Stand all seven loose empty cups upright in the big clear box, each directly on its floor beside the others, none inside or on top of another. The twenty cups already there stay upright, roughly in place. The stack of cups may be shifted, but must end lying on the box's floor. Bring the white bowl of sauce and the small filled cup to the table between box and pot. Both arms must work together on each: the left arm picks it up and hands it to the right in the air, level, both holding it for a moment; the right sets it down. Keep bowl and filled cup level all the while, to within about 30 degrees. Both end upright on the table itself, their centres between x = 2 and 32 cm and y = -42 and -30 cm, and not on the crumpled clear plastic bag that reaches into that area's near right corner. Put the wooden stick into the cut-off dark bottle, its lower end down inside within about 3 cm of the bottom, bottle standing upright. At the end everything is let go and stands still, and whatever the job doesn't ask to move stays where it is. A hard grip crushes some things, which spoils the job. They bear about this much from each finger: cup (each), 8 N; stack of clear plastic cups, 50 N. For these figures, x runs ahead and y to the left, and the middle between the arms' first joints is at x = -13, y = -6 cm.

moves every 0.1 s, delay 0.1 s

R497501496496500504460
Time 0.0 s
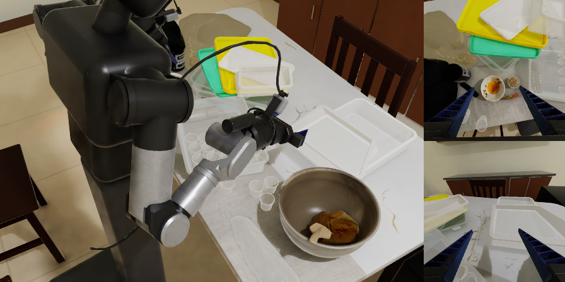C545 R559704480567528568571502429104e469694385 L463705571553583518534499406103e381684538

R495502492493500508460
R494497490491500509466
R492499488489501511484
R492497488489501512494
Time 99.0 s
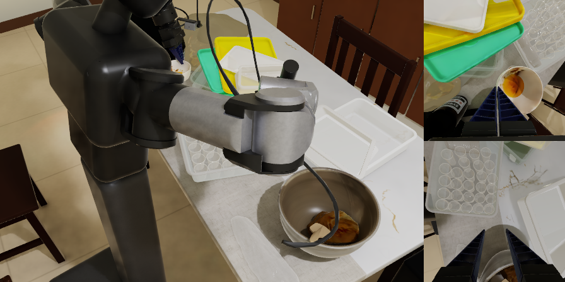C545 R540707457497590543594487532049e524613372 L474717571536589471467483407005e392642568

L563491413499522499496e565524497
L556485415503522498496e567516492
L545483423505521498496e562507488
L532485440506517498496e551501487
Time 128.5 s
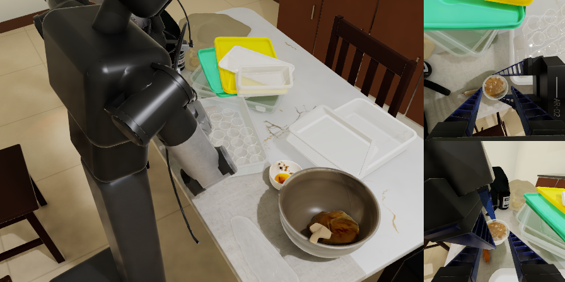C545 R462723552476522595597499524051e496694422 L462721550534594498521491403066e381631566

L499476511
L500486509
L501496504
hold
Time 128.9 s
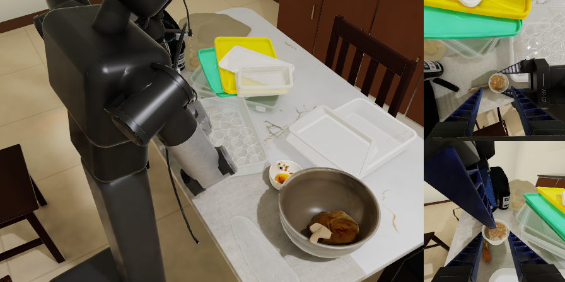C545 R462723552476522595597499524051e496694422 L462714552534594499520491402066e380623565

hold
R503498486
R507497471
R506498475
R507497476500502500500
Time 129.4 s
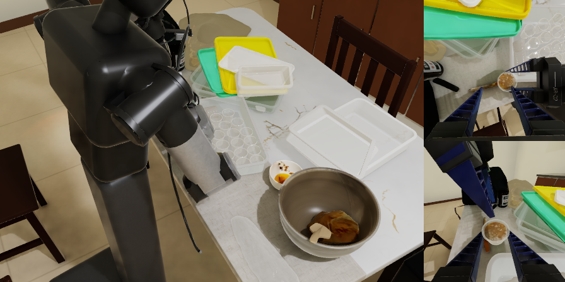C545 R465723545477522595597500524051e498694415 L462714552535594498520491402066e380623565

R512496471500504500500
R510498478500504500500
R512497480500505500500
R518497474500508500500
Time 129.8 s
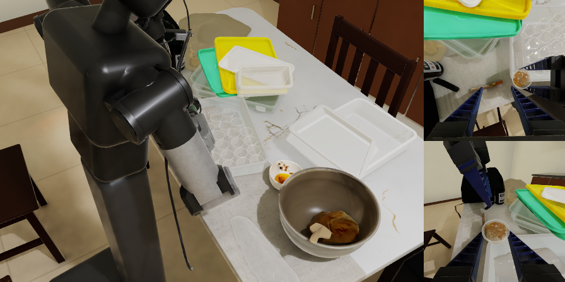C545 R469722536481522596598500519051e496694404 L462714552535594498520491402066e380623565

R513499482500506500500
R511499483500505500500
R518498476500508499500
R521499470500509500500
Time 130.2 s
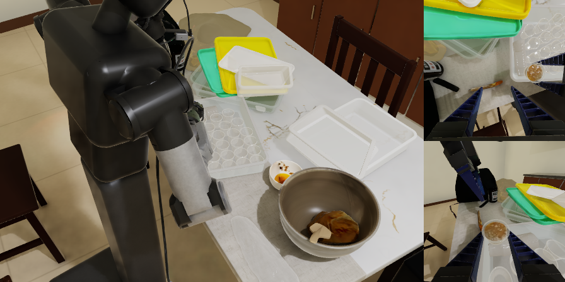C545 R475722527491523597600499510051e491694393 L462714552535594498520491402066e380623565

R521498470500509501500
R513498482500506500500
R512498483500506500500
R518497476501508500500
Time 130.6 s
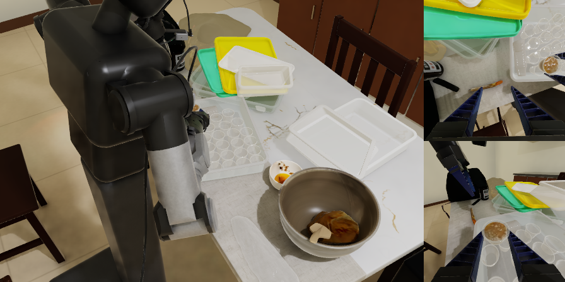C545 R482722517501523597600500499051e483691382 L462714552535594498520491402066e380623565

R512500482500505500500
R512500482500505500500
R518498475500508500500
R521500469499509500500
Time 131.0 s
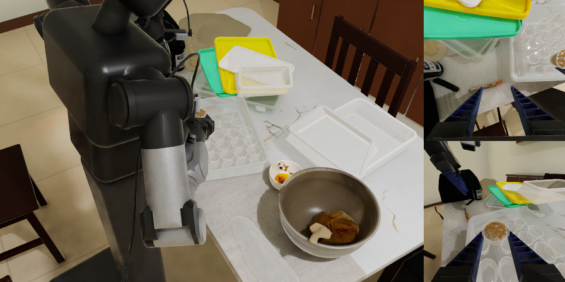C545 R487721510509522597600500491051e478689376 L462714552535594498520491402066e380623565

R521498470500509500500
R512499483500506500500
R512500482500506500500
R518498475500508499500
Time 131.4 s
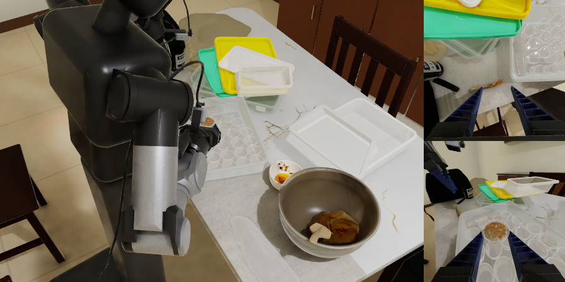C545 R495721498521523595598500479051e468684368 L462714552535594498520491402066e380623565

R512500482499505500500
R512499483500505500500
R518499475501508500500
R512501482500506500500
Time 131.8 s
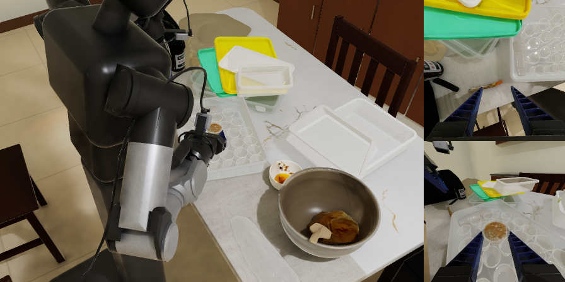C545 R501721489529523593595500470051e462679364 L462714552535594498520491402066e380623565

R513500482499505500500
R518499475500507500500
R512500482500505500500
R512501482500506500500
